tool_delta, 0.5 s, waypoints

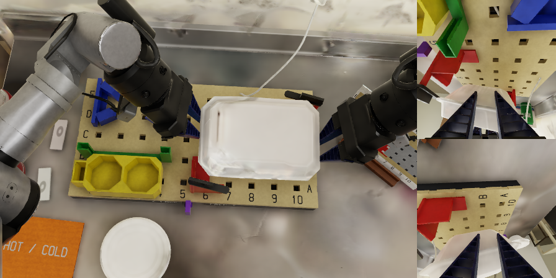R 239 730 238, -42 89 -14, 3 -14 -99, 29. L 10 734 284, 50 84 -18, 13 13 98, 30. Camera 857, 3 94 34, 100 -3 0

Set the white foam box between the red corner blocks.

R505497532494495503501 L509503526507498497499
